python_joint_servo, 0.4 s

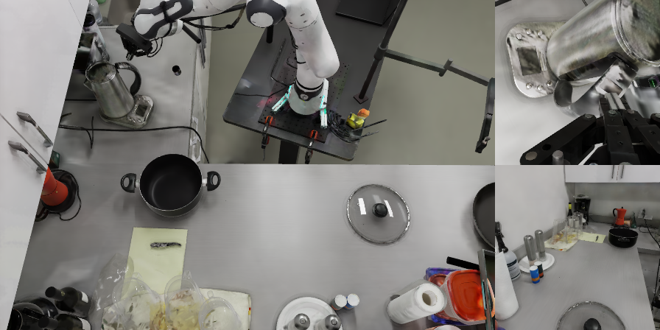R joints -52 23 -26 -109 53 151 64, 193 -702 268, 35 -41 -84, -8 -91 41, 0. Camera 1078 138 1518, -43 -16 -89, -35 94 0
arm.servo_j([-0.900, 0.397, -0.459, -1.911, 0.922, 2.641, 1.123])
arm.gripper.move(0.000)

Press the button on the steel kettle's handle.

arm.servo_j([-0.918, 0.477, -0.436, -1.838, 0.950, 2.650, 1.108])
